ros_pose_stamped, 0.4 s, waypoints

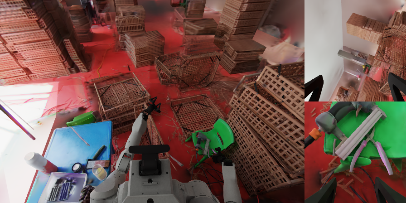R 422 -622 130, 67 9 -74, 15 -99 2, 53. L 814 -87 524, 68 -68 27, -2 -39 -92, 89. Camera -121 -9 1486, 69 -2 -72, -3 -100 -1
right_pose: {position: {x: 0.4225, y: -0.6223, z: 0.1302}, orientation: {x: -0.930, y: -0.074, z: -0.360, w: 0.020}}
right_gripper: {position: 0.0533}
left_pose: {position: {x: 0.8140, y: -0.0872, z: 0.5242}, orientation: {x: -0.312, y: 0.516, z: -0.774, w: 0.193}}
left_gripper: {position: 0.0890}

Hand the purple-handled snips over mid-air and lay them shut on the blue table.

right_pose: {position: {x: 0.4242, y: -0.7061, z: 0.1063}, orientation: {x: -0.947, y: -0.096, z: -0.305, w: 0.014}}
right_gripper: {position: 0.0463}
left_pose: {position: {x: 0.8139, y: -0.0872, z: 0.5242}, orientation: {x: -0.313, y: 0.516, z: -0.774, w: 0.193}}
